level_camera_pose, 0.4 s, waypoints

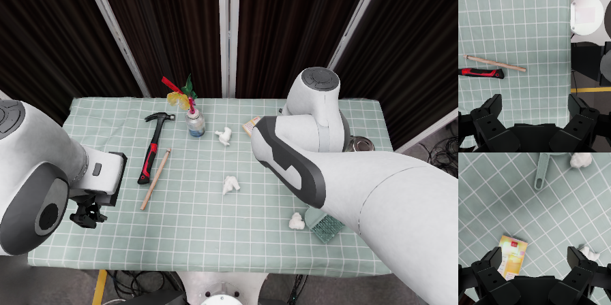R 164 736 314, -2 100 -2, -63 -3 -78, 85. L -264 595 143, 0 100 -2, -9 -3 -100, 85. Camera 896, 1 92 39, 100 -1 0
R541684329498600498437497422085 L434649286500600498491497400085

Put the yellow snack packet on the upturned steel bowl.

R532707357500600500418500443085
